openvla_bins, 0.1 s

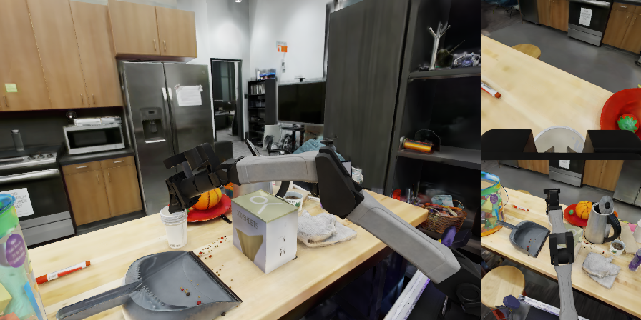R -202 151 708, -81 34 48, 41 -27 87, 14. Camera 449, -4 -96 -27

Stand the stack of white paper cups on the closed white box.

131 127 119 129 133 132 195
